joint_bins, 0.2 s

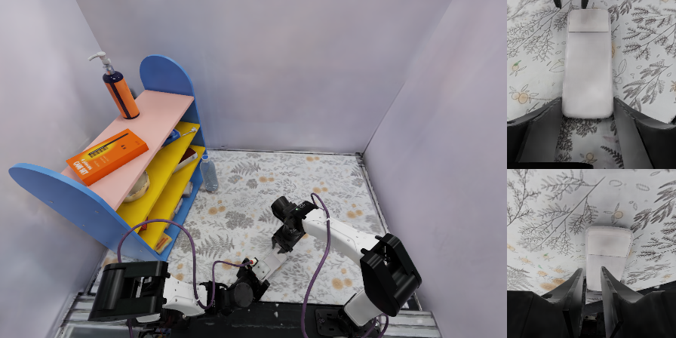R joints 38 95 64 -53 -2 82, 216 -85 60, 7 8 -99, -69 -72 -10, 19. L joints -83 92 21 39 -34 -18, 130 -20 22, 65 -63 -43, -70 -72 -1, 54. Camera -75 8 859, 64 1 -77, 4 -100 1

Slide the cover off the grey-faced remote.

128 127 127 129 128 129 54 128 128 128 128 128 128 121
